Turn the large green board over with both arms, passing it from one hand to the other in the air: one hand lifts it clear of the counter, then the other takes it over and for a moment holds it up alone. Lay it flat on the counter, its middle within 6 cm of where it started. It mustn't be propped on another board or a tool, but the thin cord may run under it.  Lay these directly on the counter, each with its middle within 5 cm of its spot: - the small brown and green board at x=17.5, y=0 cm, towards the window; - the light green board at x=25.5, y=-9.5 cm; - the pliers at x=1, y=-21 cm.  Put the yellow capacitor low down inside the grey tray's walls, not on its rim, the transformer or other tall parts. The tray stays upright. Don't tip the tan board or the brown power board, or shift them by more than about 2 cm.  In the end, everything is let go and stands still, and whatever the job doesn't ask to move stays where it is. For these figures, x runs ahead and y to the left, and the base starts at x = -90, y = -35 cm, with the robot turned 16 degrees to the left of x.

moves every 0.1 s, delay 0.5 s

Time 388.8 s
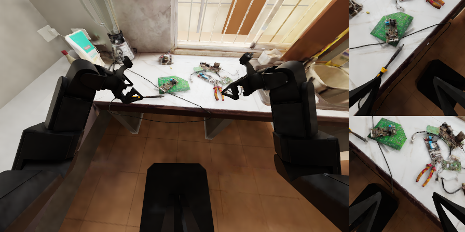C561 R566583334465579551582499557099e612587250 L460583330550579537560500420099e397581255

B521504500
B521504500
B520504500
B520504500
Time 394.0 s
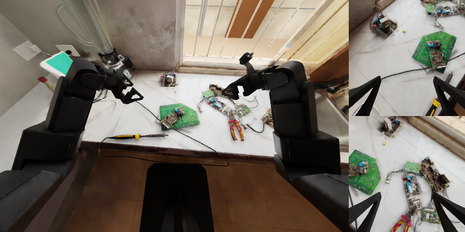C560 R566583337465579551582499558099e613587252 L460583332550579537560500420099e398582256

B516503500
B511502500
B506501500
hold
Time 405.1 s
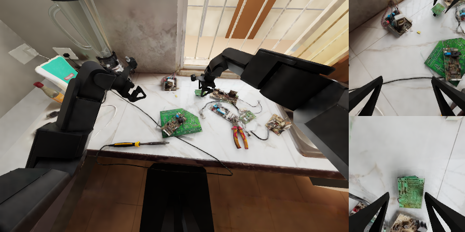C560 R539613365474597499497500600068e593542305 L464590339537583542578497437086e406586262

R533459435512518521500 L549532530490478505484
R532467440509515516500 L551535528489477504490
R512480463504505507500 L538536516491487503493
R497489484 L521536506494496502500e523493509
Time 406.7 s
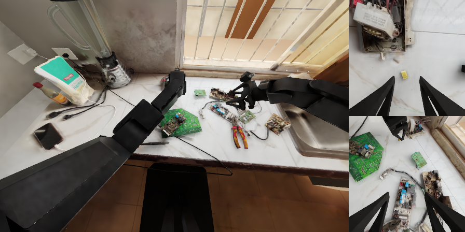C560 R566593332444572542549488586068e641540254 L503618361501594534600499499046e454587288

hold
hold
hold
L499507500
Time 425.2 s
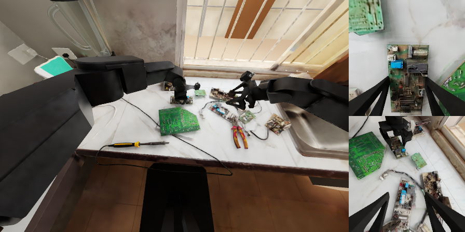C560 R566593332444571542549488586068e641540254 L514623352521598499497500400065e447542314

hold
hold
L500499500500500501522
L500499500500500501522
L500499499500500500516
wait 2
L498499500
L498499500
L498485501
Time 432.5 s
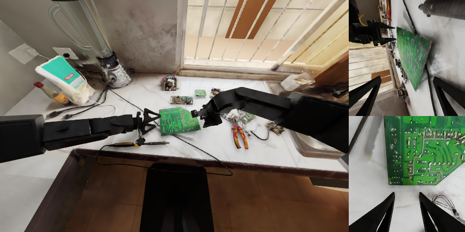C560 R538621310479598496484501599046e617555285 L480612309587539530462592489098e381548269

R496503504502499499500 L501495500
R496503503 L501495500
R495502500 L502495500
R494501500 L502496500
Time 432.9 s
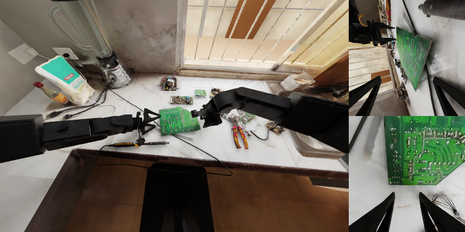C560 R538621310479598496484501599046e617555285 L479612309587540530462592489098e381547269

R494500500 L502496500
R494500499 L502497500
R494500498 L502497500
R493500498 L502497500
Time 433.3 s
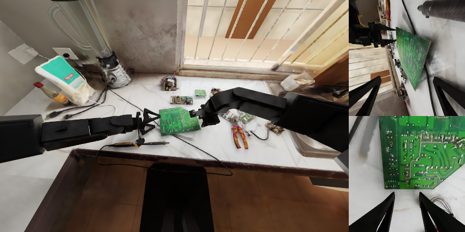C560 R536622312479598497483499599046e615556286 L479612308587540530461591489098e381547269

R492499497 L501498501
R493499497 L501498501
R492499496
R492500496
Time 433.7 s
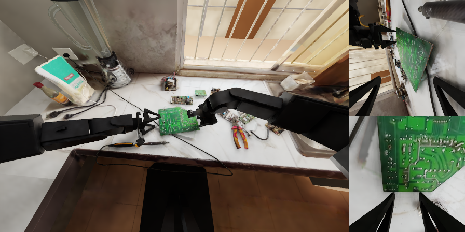C560 R534622312480598498483499599046e613557287 L479612308587540530461592489098e381547269

R491499495
R492500495
R492500494
R492500494
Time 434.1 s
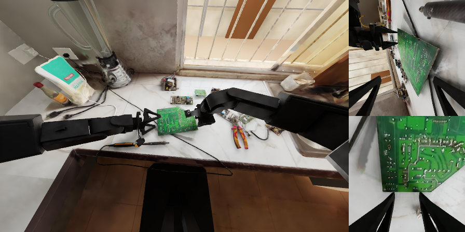C560 R531622312480598499484498599046e612558288 L480612308587540530462592489098e381547269

R491500493
R491500493
R491500493e495497505
R493500493e497497504
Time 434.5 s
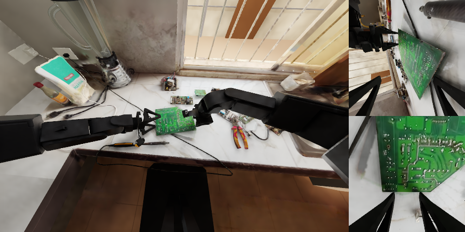C560 R529622312480598499484498599046e610558289 L480612308587540530462592489098e381547269

R496499495
R496496498
R496495498
R496496497
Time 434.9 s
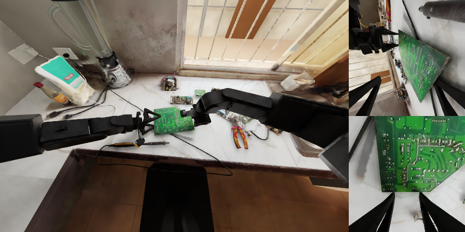C560 R526623312481598499485498599046e608559290 L479612308587540530461591489099e381547269

R496496498
R497496498
R498496498
R498496499
R499497499
R499497500
R500498500
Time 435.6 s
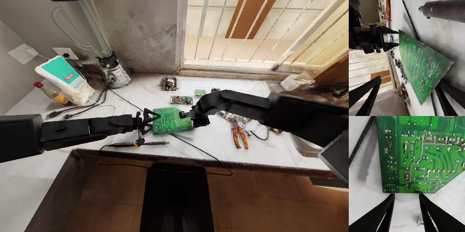C560 R526623311481598498484499599046e608559291 L479612308587540530461592489099e381547269

hold
hold
hold
L500499500501500498481
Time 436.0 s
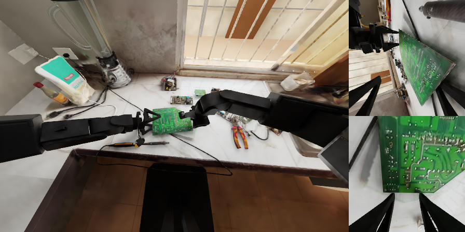C560 R526623310480598498483499599046e608559291 L479612308587540530461592489099e381547269

L500498500501500496481
R511493502 L498502499500499496470
R521487503 L498503498500499496481
R531481506 L499504496500500496471
R541482508501503498500 L499503497500500496481
R535481508500505506500 L500503499500499496471
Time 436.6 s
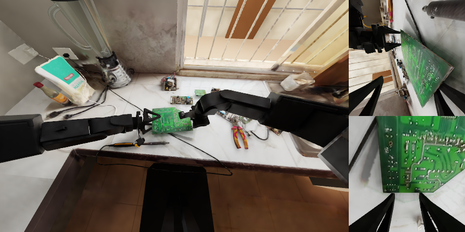C560 R525623310480598498483499599046e608558291 L480610309588537530464593491079e381547269

R527480507499505513500 L501503498500499496481
R526481507498506517500 L502503497500500495471
R524482505497507519500 L503503497500500495481
R525486505496508519500 L503504498500500497494
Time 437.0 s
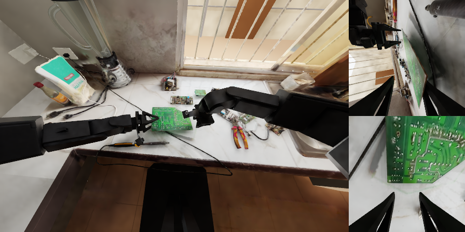C560 R532618310480598497481500598046e614554288 L479610309590531530470595492038e381548268

R525489504496508519500 L504502498
R527490508496509518500 L504488499498499492500
R529490509496509517500 L505475498496499485500
R529491510496509517505 L504471500491499486498
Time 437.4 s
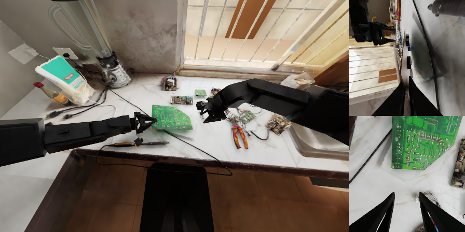C560 R536607312453588496484496599046e624549280 L478610309591526531475596493002e381549268

R528491509496509517505 L503473501485499489498
R528491508496509517500 L506472502478501492498
R528491508496509517500 L504469508473502495498
R528492508495509517500 L503467511474503496498
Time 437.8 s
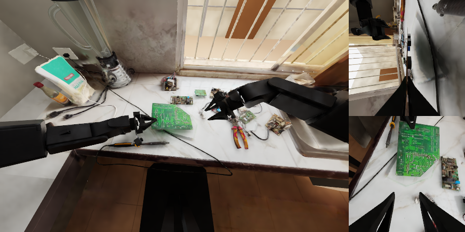C560 R539598311425566494489497599046e631548270 L479606309593518532485598490002e381550267

R527492508495508517500 L504469510474503496498
R524494508496508518500 L504472511473502496498e499484506
R521496508496508518500 L504472513473502496498e501487508
R509500506495507513505 L505474516473501496498
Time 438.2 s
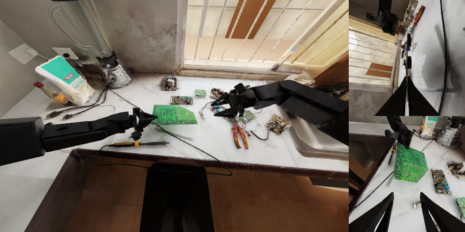C560 R543589313408538496496499600050e635549263 L481600311595519526495588453002e380546268

R497503506496505507505 L504477521474501498498
R484503504498502505500 L507478521473502497498
R478506503 L506481520472501497498
R477508500 L504487519475501499498
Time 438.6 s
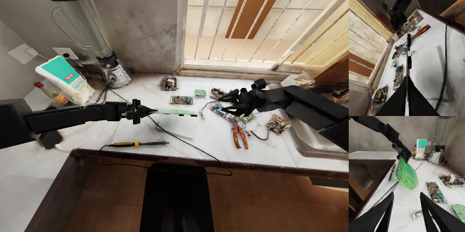C560 R549581314400507501502503600050e635552259 L482591312596524511496556417002e380539272

R476507497 L503491516476501500498
R485506496 L503496512487500500498
R495505496 L502501508e504503504
R502504498 L501503503e501505499
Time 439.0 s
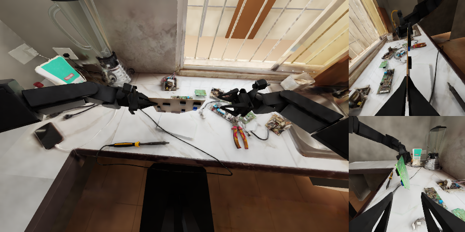C560 R544581317400500506506505600054e633557259 L483581317598521498495514401002e383534278

R503505499 L502501502
R503505498 L502503501
R503505499 L503503500
R503504499 L503502500
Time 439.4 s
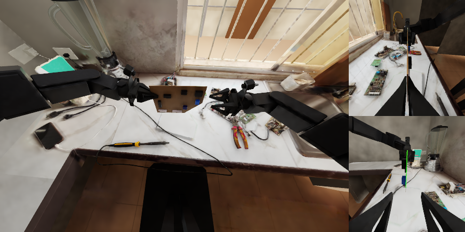C560 R537582317400499505505504600054e631560261 L484578320598520493494493400002e386532283

R503503500 L502499500
R503502500
R502501500
hold
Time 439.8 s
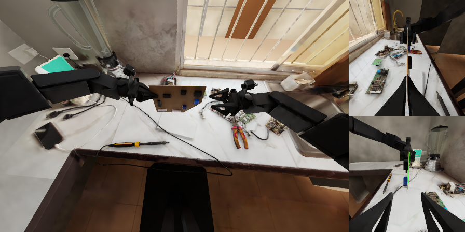C560 R537582317400499505505505600054e631560261 L484579321598520493494493400002e386532283

hold
hold
R489497500499500499496
R478495501499501498500
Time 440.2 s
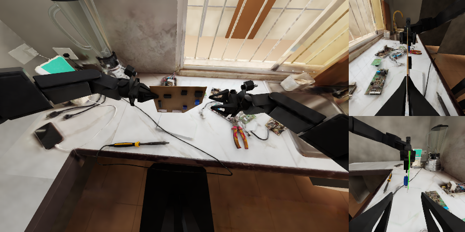C560 R537582316400499505505506600054e631560261 L484579321598519493494493400002e386533283

R469492498
R462487496502496502500
R462487497502496503500
R466487500503498503500
R478488500503498502460
R488488498502497502460
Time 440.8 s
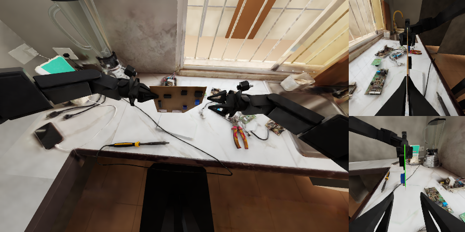C560 R534585318401504509510508599051e629561262 L484579321598519493494493400002e386533283

R494489500502498501465
R495490501502499501485
R495490501502499502488
R495490500502499502488
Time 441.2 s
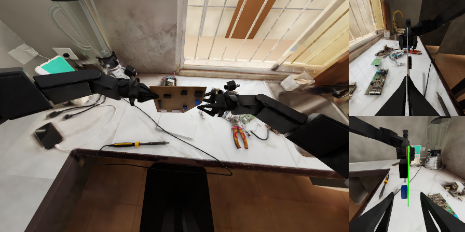C560 R523584317400503508508508599036e626565265 L484579321598519493494493400002e386533283

R495491501502499501488
R495492500
R496492499
R496494498 L501501498
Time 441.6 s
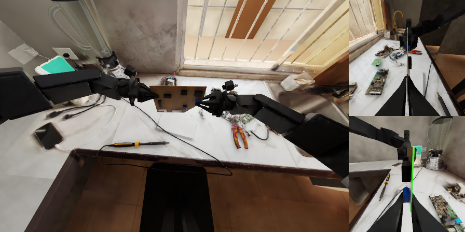C560 R523584317400503507507508599013e625565266 L484578321598519493495493400002e386533283

R496494498 L501501498
R496494498 L501500498
R496494498 L501501497
R496494498 L501501497
R496494498 L501501497
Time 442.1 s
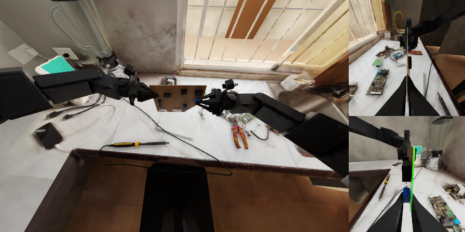C560 R523583318400504507507507599013e625565266 L484578321598519494495493400002e386533283

R496494498 L500501498500500501538
R496494498 L500501498500500501538
R497495499 L501500497499501500528
R500498501 L500500497499501500508
L501500498
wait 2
L489497499500500500513
L478494500500500500513
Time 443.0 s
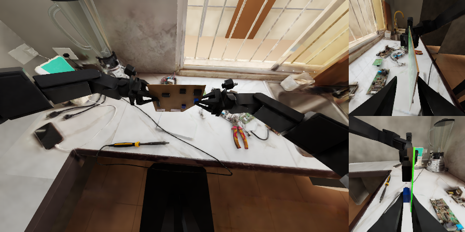C560 R521582317400502506506507600013e624566266 L484578322598519494495493400038e386533283

L465493505501498501524
L453493511501496502518
R499503500490501500490 L452492516502494502522
R497508498480503500490 L458489518503494502514
R497514495474503499490 L473489515503496502507
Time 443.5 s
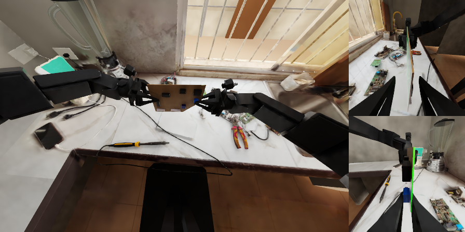C560 R521582317400502506506507600013e624566266 L484578319598517489490492401050e385533282

R497515492469503500490 L483492514504496502500
R497516491469503499490 L489493511503497501500
R498515489470503499490 L490493510502497501500
R499514488470502500490 L490493510502496501500
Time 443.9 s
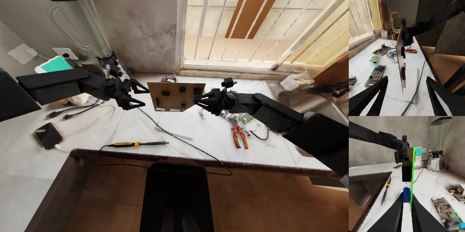C560 R520582318400502508508521597013e624566267 L471577318598517489490490401078e382531278

R498514487469502500490 L490493509502496501500
R498515488469503500490 L491495506502497501500
R498514486470503500490e502504490 L494497505
R499514486470502500490e502506489 L498497503
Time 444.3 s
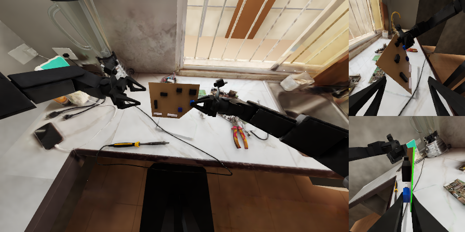C560 R517588317401506513514562577013e624566268 L469577320598518489491491401079e381529277

R499512487470503502490 L499497502
R498515493479503499490 L499498501
R497522492486501497490
R498527492487501497490e493518488
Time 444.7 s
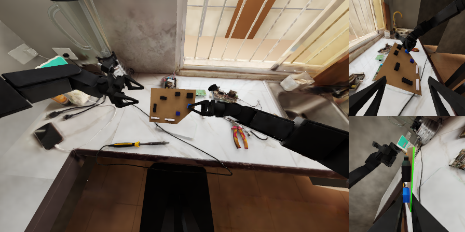C560 R515594315402512515517590541013e624566268 L467576321598520492494492400079e381529276

R497532494487501496490e490524485
R497526497492503500490
R500516501
R502511502499501493514
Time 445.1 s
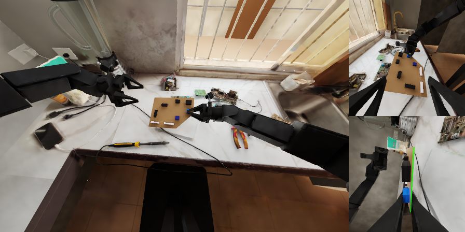C560 R515599314403518515520598510013e623569265 L466576322598520493494493400079e380528276

R501511499497501486507e498504496
R498501497499499485526e498502499
R494489499500499489519
R494497494498498486532
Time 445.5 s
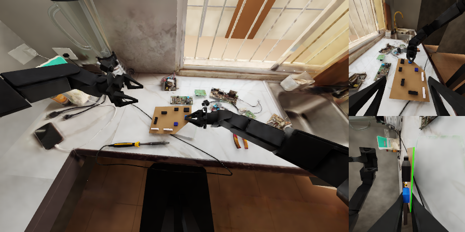C560 R514608312403522513522597499013e621573263 L466576322598520493494493400079e380528276

R495496497500498485522e492500512
R493495496500497486531e489504511
R490495494498498489521
R492493498501498494511
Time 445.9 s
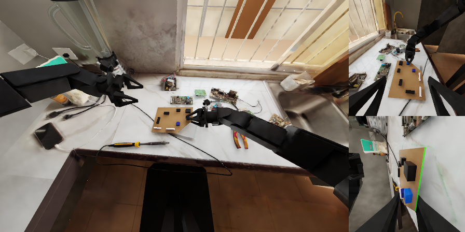C560 R516614313412545514544589493038e620574264 L466576322598520493494493400079e380528276

R494492500
R496499495
R497500495
R497500496
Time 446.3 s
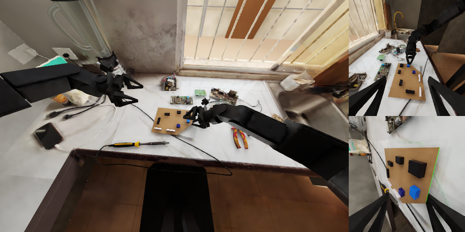C560 R516616312425565511564576489078e618573268 L466576322598520493494493400079e380528276

R497500496
R497500496
R498500496
R499499498
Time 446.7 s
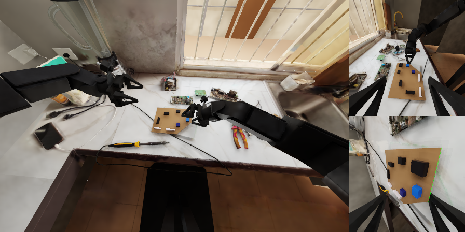C560 R516614314426566513565575492079e617572270 L466575322598520493494493400079e380528276

hold
hold
R509500497498500496500
R518500496498500491500
R524488498499500491500
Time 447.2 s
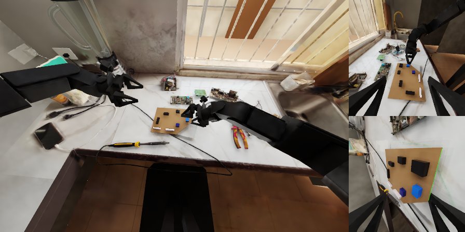C560 R515614313426566512565575492079e616573270 L466575322598520493494493400079e380528276

R528475503501501493500
R539467503504502493500e524478489
R544463500506502492500e528476482
R556478496512505486500
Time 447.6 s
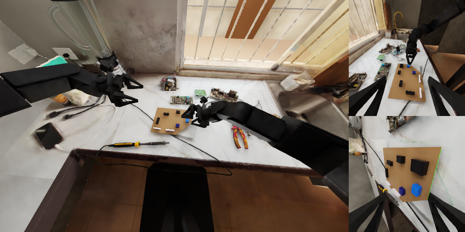C560 R516615310429570509569572490079e617571271 L466575322598520493494493400079e380528276

R566497488516505478500
R571507480515505475500
R566509476513504476500
R566510475512505476500
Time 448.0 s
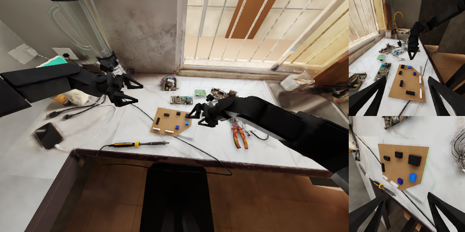C560 R527605310436576511576565492079e623564269 L466575322598520493494493400079e380528276

R567509476512505476500
R567510476512505476500
R567511476511505476500e515480469
R545520480505504484500e508494477
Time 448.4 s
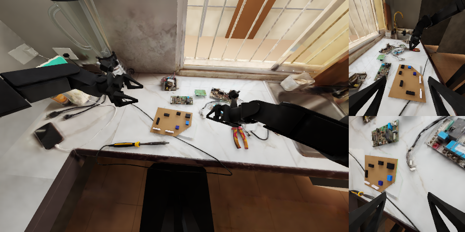C560 R552605307464586537592539499079e634553259 L466575322598520493494493400079e380528276

R525530484499503493500
R515519496499502496500
R516512498498503496500
R509504500499502498500
